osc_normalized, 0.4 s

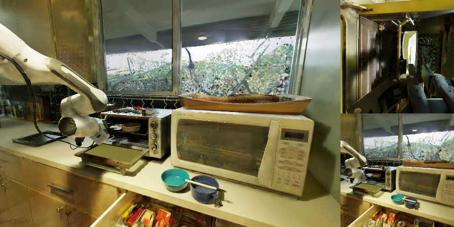R 704 172 178, 88 38 -27, 27 6 96, 17. Camera 126 -545 411, 86 48 -18, 49 -87 0

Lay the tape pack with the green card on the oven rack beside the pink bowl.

[-0.319, -0.141, 0.244, -0.006, 0.001, 0.000, -0.59]
